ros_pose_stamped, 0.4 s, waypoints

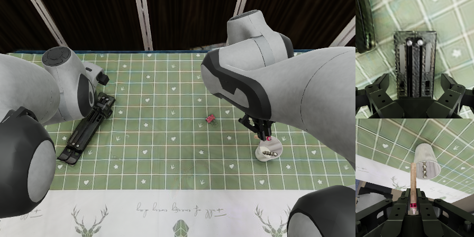R 415 -262 172, -54 -33 -77, 52 -86 0, 9. L 525 277 22, 0 1 -100, -39 -92 -1, 85. Camera 163 -37 871, 38 3 -93, 5 -100 -1
right_pose: {position: {x: 0.4148, y: -0.2620, z: 0.1721}, orientation: {x: 0.907, y: 0.254, z: -0.324, w: 0.089}}
right_gripper: {position: 0.0094}
left_pose: {position: {x: 0.5246, y: 0.2768, z: 0.0222}, orientation: {x: -0.980, y: 0.199, z: 0.001, w: 0.003}}
left_gripper: {position: 0.0850}

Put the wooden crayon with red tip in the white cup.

right_pose: {position: {x: 0.4063, y: -0.2879, z: 0.1720}, orientation: {x: 0.888, y: 0.256, z: -0.366, w: 0.108}}
right_gripper: {position: 0.0001}
left_pose: {position: {x: 0.5246, y: 0.2768, z: 0.0222}, orientation: {x: -0.980, y: 0.200, z: 0.001, w: 0.001}}
